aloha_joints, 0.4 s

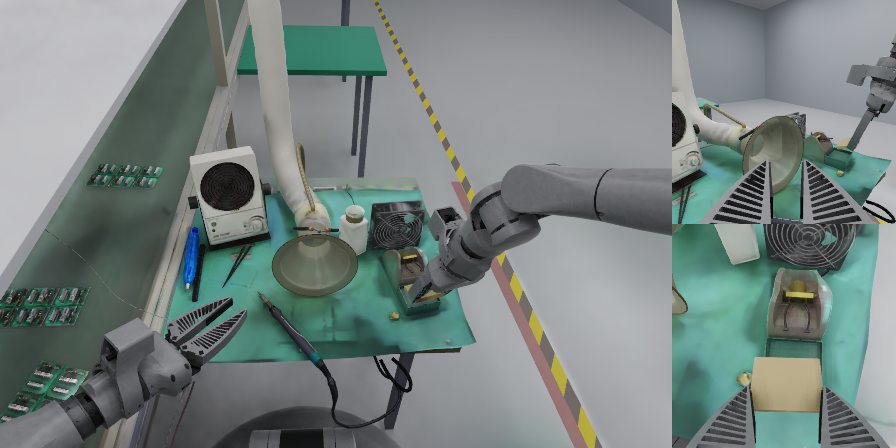R joints 38 -50 -144 -97 129 -40 -18, 581 -259 88, 32 9 -94, 29 -96 0, 65. L joints 117 15 -17 -138 -17 23 -43, 466 114 192, 74 -66 -14, -66 -75 0, 29. Camera 14 -24 816, 73 -5 -68, -4 -100 3
[2.040, 0.266, -0.289, -2.406, -0.297, 0.409, -0.758, 0.24, 0.665, -0.875, -2.508, -1.694, 2.248, -0.691, -0.321, 0.54]

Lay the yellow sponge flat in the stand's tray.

[2.039, 0.266, -0.288, -2.405, -0.294, 0.406, -0.754, 0.25, 0.598, -0.815, -2.475, -1.592, 2.304, -0.723, -0.335, 0.50]
